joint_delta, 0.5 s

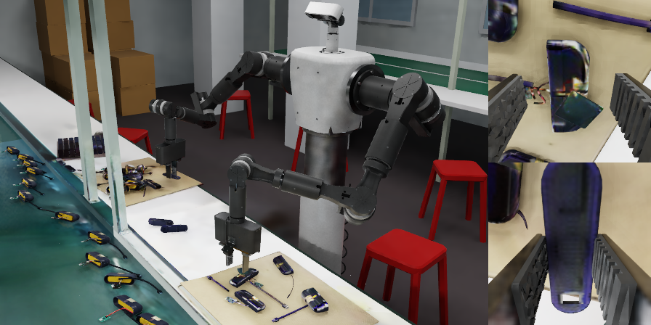R joints -77 42 84 -113 54 112 93, 413 -495 55, 3 -1 -100, -94 -34 -2, 26. L joints -132 -79 142 -81 -38 100 -65, 596 287 66, 1 -1 -100, 28 -96 1, 53. Camera 1337 1414 872, -53 -78 -34, -83 56 0

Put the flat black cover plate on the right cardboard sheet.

R468509486520476463486517 L500500500500500500500499
